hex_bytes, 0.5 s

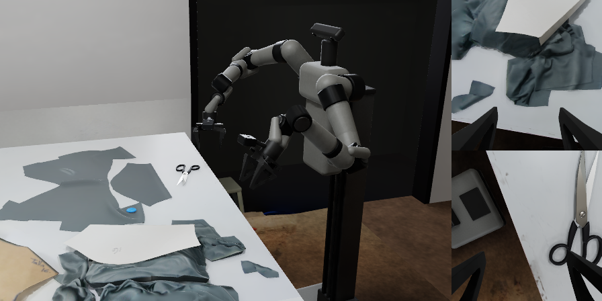R -64 693 1943, -2 97 -26, -100 -1 5, 78. L 65 605 1396, -60 75 -28, -42 0 91, 60. Base. Camera 806, 0 34 94, 100 0 0

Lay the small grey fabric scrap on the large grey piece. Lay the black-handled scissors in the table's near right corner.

80080080080080080023D80080080080080080056192C7AC800
